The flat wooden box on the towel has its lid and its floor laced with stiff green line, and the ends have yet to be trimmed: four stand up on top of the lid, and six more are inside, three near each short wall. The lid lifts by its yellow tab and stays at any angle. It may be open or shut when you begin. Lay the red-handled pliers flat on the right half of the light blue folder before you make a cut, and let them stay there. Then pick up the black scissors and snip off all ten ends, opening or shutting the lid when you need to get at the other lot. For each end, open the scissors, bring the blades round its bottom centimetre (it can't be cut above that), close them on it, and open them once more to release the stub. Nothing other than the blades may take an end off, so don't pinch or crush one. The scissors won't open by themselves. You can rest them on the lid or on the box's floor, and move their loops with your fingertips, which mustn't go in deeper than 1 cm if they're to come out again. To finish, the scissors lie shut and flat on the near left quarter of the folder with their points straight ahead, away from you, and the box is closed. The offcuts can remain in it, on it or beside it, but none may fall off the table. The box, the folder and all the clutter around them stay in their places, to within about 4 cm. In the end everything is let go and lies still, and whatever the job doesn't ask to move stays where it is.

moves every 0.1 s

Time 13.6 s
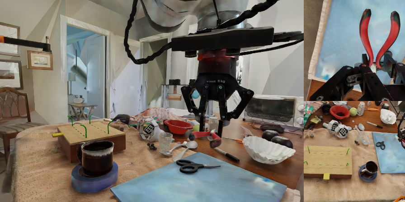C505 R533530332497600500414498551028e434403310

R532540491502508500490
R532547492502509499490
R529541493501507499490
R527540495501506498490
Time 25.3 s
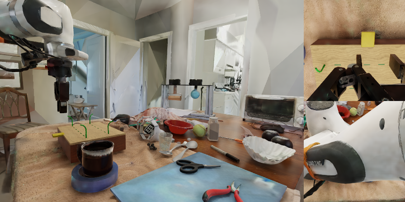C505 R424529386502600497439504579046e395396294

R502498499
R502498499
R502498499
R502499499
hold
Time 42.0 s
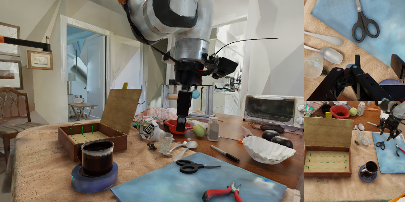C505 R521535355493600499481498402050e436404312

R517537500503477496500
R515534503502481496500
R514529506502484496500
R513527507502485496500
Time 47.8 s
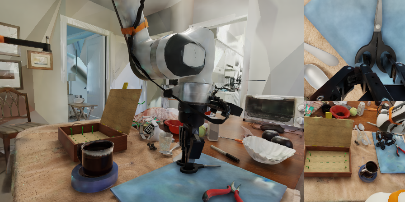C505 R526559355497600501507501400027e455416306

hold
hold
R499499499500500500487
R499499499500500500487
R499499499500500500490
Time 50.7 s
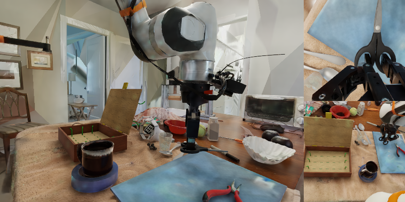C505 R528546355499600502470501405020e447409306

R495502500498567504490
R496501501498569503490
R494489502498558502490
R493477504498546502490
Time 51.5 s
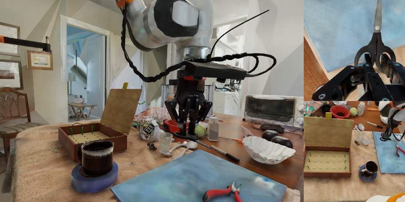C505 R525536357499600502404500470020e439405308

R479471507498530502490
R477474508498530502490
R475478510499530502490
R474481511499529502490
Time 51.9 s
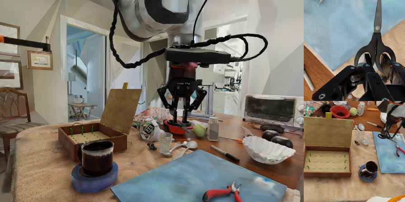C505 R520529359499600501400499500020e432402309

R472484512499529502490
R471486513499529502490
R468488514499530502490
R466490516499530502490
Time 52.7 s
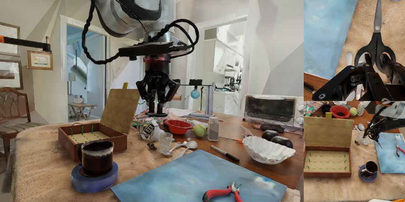C505 R503525368499600500416499554019e420398309

R465496520500529500490
R465496520500530500490
R466497521500530500490
R466497521500530499490
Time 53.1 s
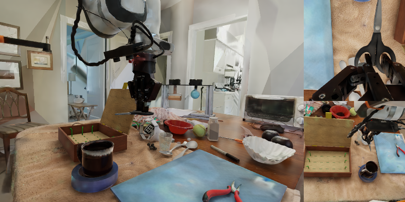C505 R493525373499600499435500576019e415397309

R467497522500529499490
R467497522501529499490
R467497522501529499490
R467496521501529499490
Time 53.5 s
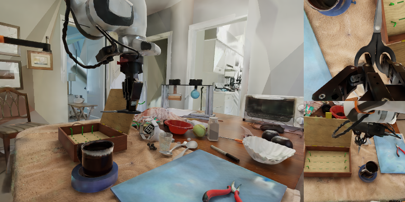C505 R483525378499600499460501592019e410397309

R466496521501529499490
R466496522501529499490
R466496522501529499490
R466496522501529500490
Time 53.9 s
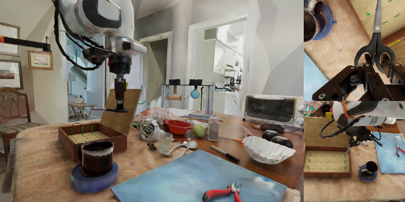C505 R474525383500600499488501599019e405396309

R466496523501530500490
R466496523501530500490
R466498523500529500490
R466498522500529500490
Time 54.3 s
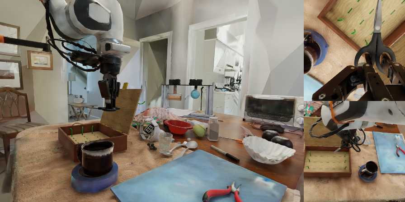C505 R464525388501600498517502599019e402396309

R468501521501529500490
R469503521501529500490
R471506520501529500490
R473508520501529500490
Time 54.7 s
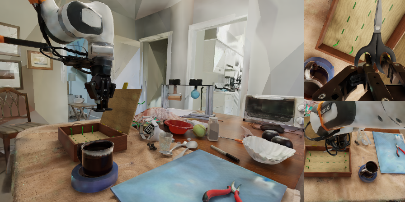C505 R456527392501600498544501590019e400397310

R475512519501529500490
R478516519501529500490
R481521518501529500490
R484524518501529501490
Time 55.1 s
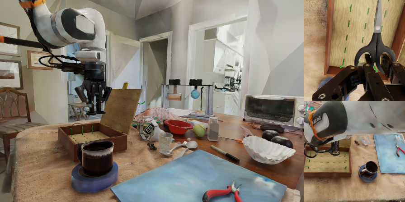C505 R449531395503600498569500573019e401397312

R487527517501527501490
R489526517501524502490
R491524516501520502490
R492520516502517502490
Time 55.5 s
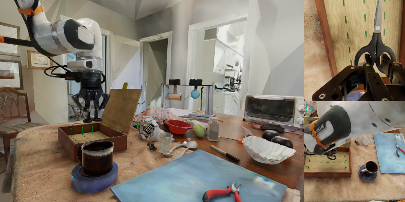C505 R446538396503600497584499554019e408398315

R494516515502514502490
R495513515502511502490
R496511514501509502490
R497510514501508501490
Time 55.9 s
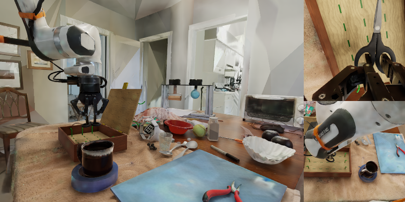C505 R445542397503600497590499544019e413399317

R498510514501508501490
R498509514502508502490
R499506514502505502490
R499504514502503502490
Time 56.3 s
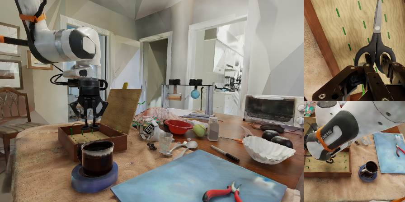C505 R444545397502600497592499538019e416399318

R500502513
R500501513
R500500513
R500500513
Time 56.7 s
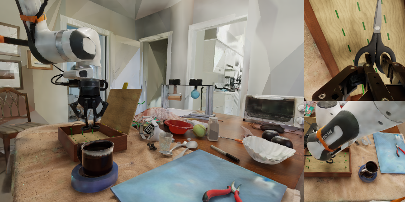C505 R444545398502600498593499538019e418400318

R500500512
R499500509
R499501505
hold
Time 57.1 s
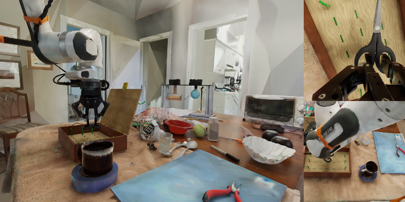C505 R444545401501600499593499537019e420400319

hold
R500499498
R501498498
R501498498
R501498498
R501498498
R501498498
R501498498
R501498498
R501508497499501499490
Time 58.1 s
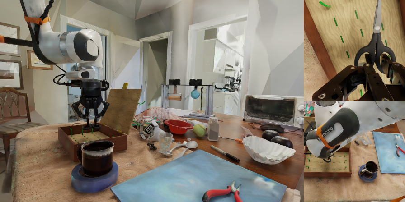C505 R444545401501600499593500537019e421401319

R501516497
R500517497
R497522499500502502490
R496524501501502503490
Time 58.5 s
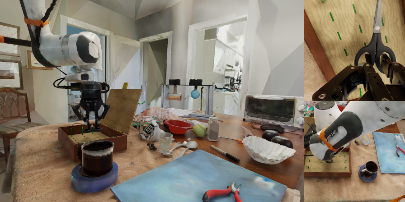C505 R445548399504600496593498537019e423401320

R496524503501502503490
R495521506502501503490e516510514
R495519507502501503490e512509514
R495517508503501503490
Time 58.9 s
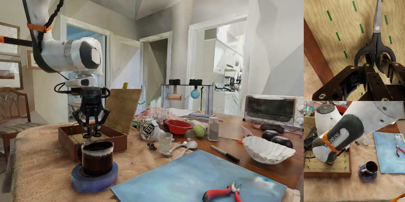C505 R446553398503600495594499535019e426403323

R495515507503501502490
R495515507503501502490
R496516506502500502490
R496514506502500502490
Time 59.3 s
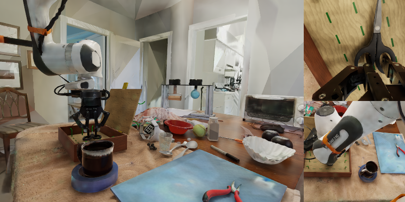C505 R445555398503600495594499535019e427404325

R496512506502500502490e505506511
R496510506503500502490e503505509
R495508506503500502490
R494507505502500503490
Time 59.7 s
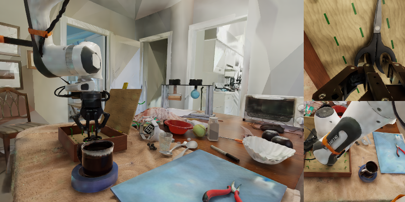C505 R445556399504600496593498535019e427405326

R495506504502500503490
R496506503502501503490
R497505502
R498504501
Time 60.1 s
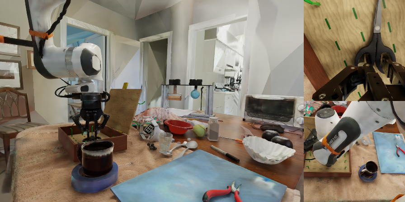C505 R445558400502600497594499534019e428405327

R499502500
hold
hold
R499501502500499500514
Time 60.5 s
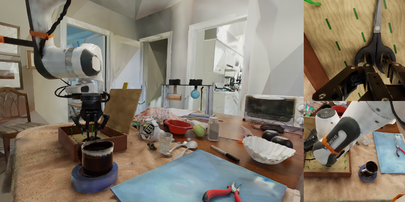C505 R444558400501600498594500535019e428405327

R498502504500499500510
R498502504500500500510
R499501503
R500500502
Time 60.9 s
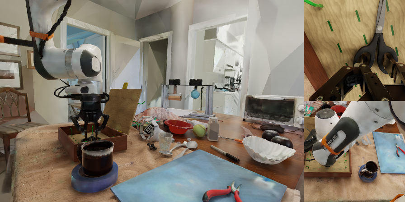C505 R444558400501600498594500535029e428406328

R501500502
R501500502
R501500502
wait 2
R500501501499500500519
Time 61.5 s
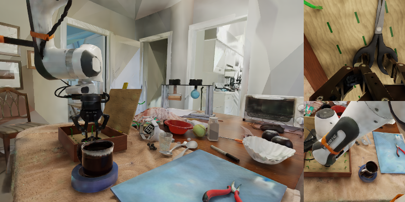C505 R444558401501600498594500535030e429406328

R500502502499500500519
R500502502499500500517
R500501500499500499509
hold
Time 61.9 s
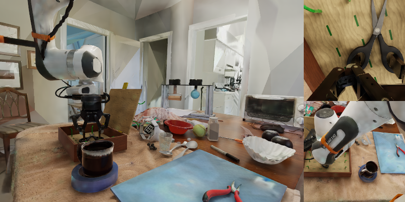C505 R444559402500600498594500535048e429406329

R500500498
R500500498
R500500498
R500500498
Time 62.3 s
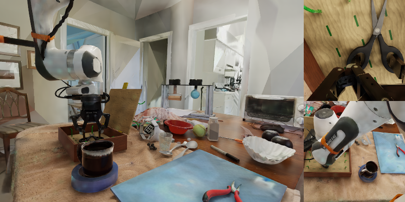C505 R444559402501600498594500535048e429407329

R500500498
R500500498
R500500498
R500500498
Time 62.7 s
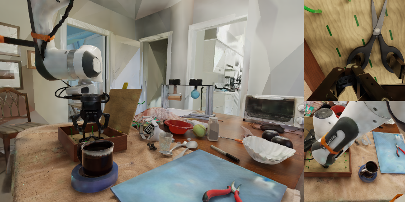C505 R443559402501600498594500535048e429407329

R501500498
hold
R500501499500500500513
R500501499500500500513
R500501499500500500511
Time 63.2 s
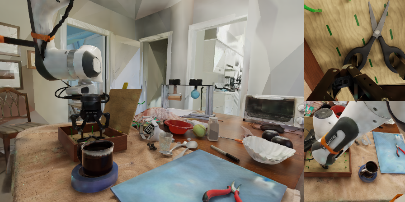C505 R443559402501600497594500535060e429406329

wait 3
R500494500
R500487500
R500487500
R500488500
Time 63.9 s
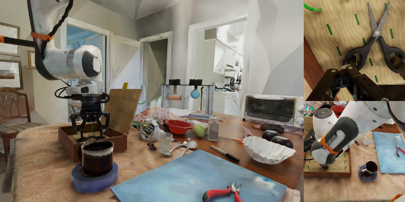C505 R443558402502600497594500535061e429406329

R499489505
R497490509
R497490509
R496492512e489498503
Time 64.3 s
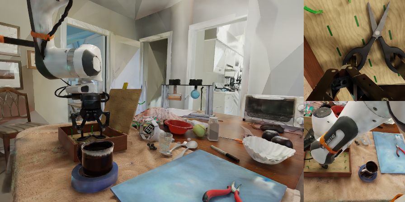C505 R443558403502600497594499535061e428406329

R495494513e489499506
R495495514
R495495513
R497498511
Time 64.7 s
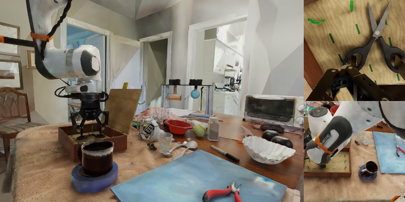C505 R442557405503600497594499535061e426406331

R499501510
R499502508
R499501507e496502506
R499499507e495501505
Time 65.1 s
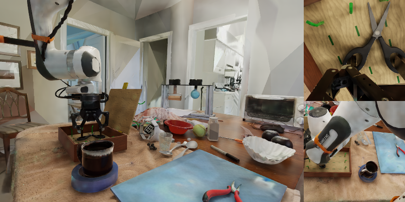C505 R442559405503600496594499535061e426407332

R499498507
R498497507
R499497506
R499497505
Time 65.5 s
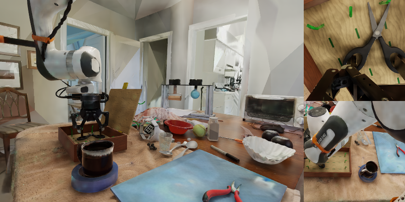C505 R442558406502600496594499535061e426407333

R500497504
R500498503
R500499502
hold
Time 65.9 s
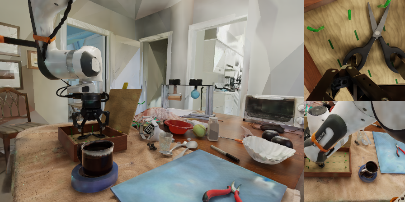C505 R442558407501600497594500535061e425407333

hold
hold
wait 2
R500500499500500500460
R500501499500500500460
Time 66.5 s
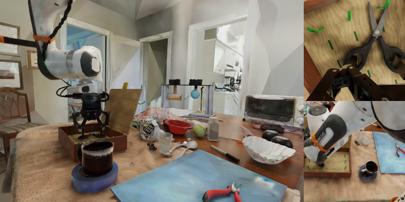C505 R442558408501600497594500535054e425407333

R500501499500500500461
R500501499500500500470
R500501498500500500478
R499501498500500500487
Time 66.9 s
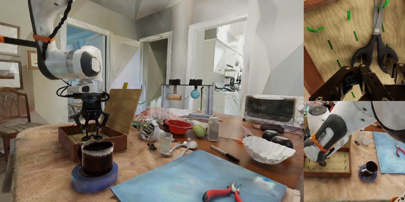C505 R442558408501600498594500535030e425407333

R499501499500500500489
R499501499500500500490
R499501499500500500490
R499501499
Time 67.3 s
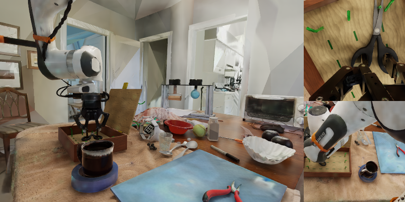C505 R442558408501600498594500535030e425407333

R499501499
R499501499
R499501499
R499501499
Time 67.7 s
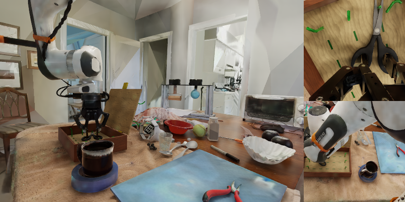C505 R442558408501600498594500535030e425407332

R499501499
R499502499500500500514
R499503500500500500505
R499503500500500500505
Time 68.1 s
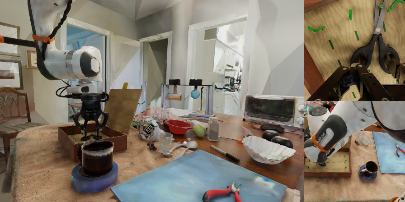C505 R441558407501600498594500535036e425407333

hold
R502500503
R502500503
R502500503
R502500503
R502500503
R502500503
R502500503
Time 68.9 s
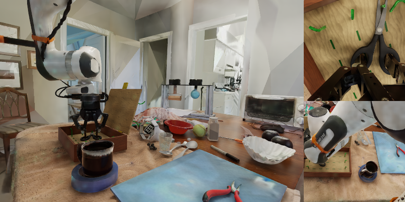C505 R441559407501600498593500536034e425407333

R502500502
hold
hold
hold
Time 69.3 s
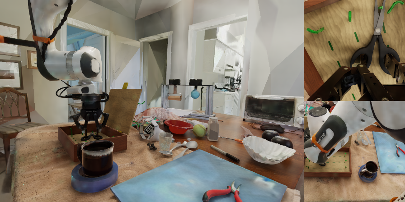C505 R441559408501600498594499535034e426407333

hold
R499501501499500500514
R499502503499500500514
R499502503499500500511
